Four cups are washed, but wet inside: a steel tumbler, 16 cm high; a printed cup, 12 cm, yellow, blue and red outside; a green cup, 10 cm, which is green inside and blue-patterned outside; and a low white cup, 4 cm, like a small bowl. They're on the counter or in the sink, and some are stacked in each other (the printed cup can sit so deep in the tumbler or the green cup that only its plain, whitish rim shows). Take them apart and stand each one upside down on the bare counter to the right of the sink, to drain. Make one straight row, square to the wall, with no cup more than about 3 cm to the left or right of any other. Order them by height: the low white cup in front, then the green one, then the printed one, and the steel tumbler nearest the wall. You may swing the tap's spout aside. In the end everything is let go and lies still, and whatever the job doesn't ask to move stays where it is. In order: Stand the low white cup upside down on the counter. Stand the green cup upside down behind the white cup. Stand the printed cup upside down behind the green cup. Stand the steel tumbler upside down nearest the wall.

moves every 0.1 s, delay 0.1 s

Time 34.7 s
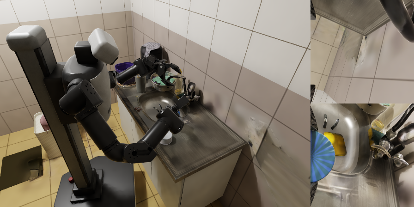C537 R539705485528567568574530440073e477659373 L544659521579531447538407502093e418677548

R524508465477498478490e509485493
R516502478486499487490e505491496
R506500492495500495490e502496498
R502499499
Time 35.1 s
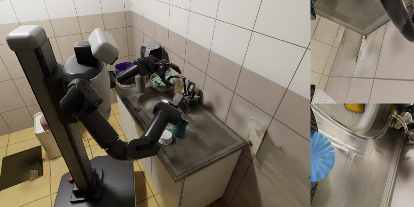C537 R546706475542573553578500437073e480654371 L544659521579531447538407502093e418677548

hold
hold
hold
R500506500
R500512500
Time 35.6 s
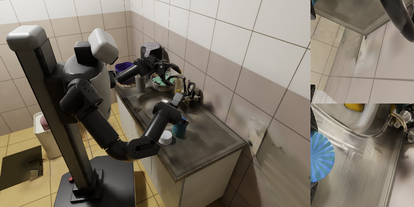C537 R546707476543573554578500437073e480654371 L544659521579531447538407502093e418677548

R499517499
R498514498
R499509499
R500506499
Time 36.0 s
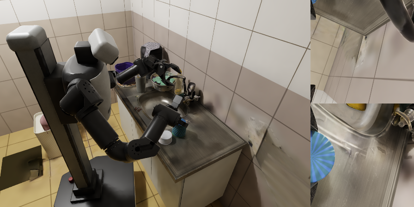C537 R546711475543573553578500437073e480655371 L544659521579531447538407502093e418677548

R500506499
R499505500500500500520
R499504500500500500520
R499502500500500501518
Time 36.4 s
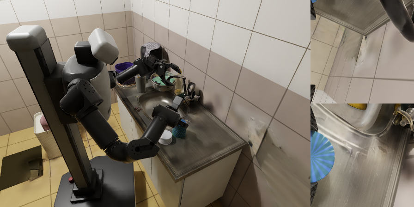C537 R546712476543573553578500437083e479655371 L544659521579531447538407502093e418677548

R499502499499500501509
hold
hold
hold
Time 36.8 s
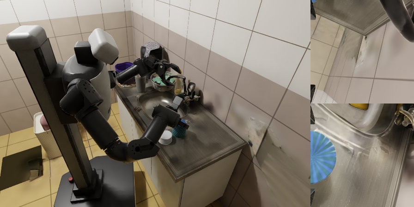C537 R546712475542574553578500437092e480655371 L544659521579531447538407502093e418677548

hold
R499484498
R497468496
R499455496
R498454494
R498453494
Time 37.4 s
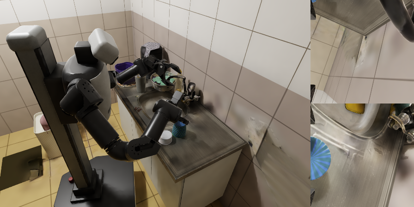C537 R544699474542574553578501437092e482652370 L544659521579531447538407502093e418677548

R499453494
R501471496
R502489499
R499501499
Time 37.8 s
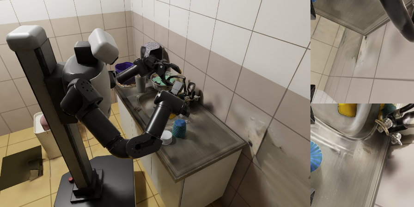C537 R544686472543573553578500437092e484648370 L544659521579531447538407502093e418677548

R498502499
R498502499
R498502499
R499502499
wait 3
R495501506503499502500e498502499
R482503523510499509500e496508503
R466503544518499517500e493516508
R455498560526499525500e489523513
